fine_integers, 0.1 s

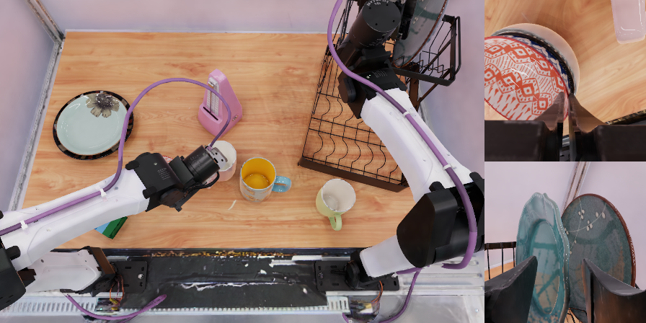R 489 -326 373, 82 -57 11, -58 -77 26, 44. L 189 137 91, 37 3 -93, -68 -67 -30, 3. Camera -28 -12 819, 37 -2 -93, -1 -100 2
48888,-32571,37333,17336,-3003,17748,4396,18860,13734,9071,-26720,11714,-4985,346

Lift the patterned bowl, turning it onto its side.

48966,-32465,36863,17549,-2728,17584,6961,18729,13568,9025,-26851,11713,-5026,0
